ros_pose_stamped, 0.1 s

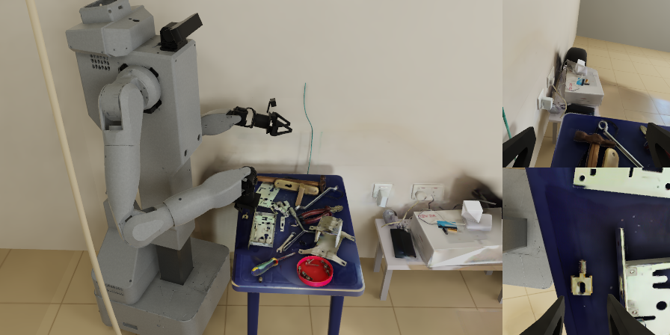R 354 -7 39, -10 24 -97, 99 9 -8, 35. L 434 308 271, 94 27 -21, 31 -93 19, 89. Camera 860 -1457 1302, -26 78 -56, 95 32 0
right_pose: {position: {x: 0.3539, y: -0.0068, z: 0.0392}, orientation: {x: -0.674, y: -0.727, z: -0.057, w: 0.118}}
right_gripper: {position: 0.0352}
left_pose: {position: {x: 0.4345, y: 0.3084, z: 0.2706}, orientation: {x: -0.757, y: -0.182, z: -0.627, w: 0.027}}
left_gripper: {position: 0.0890}

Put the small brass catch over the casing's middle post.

right_pose: {position: {x: 0.3512, y: -0.0041, z: 0.0350}, orientation: {x: -0.671, y: -0.730, z: -0.057, w: 0.118}}
right_gripper: {position: 0.0367}
left_pose: {position: {x: 0.4345, y: 0.3082, z: 0.2707}, orientation: {x: -0.756, y: -0.182, z: -0.628, w: 0.027}}
left_gripper: {position: 0.0889}
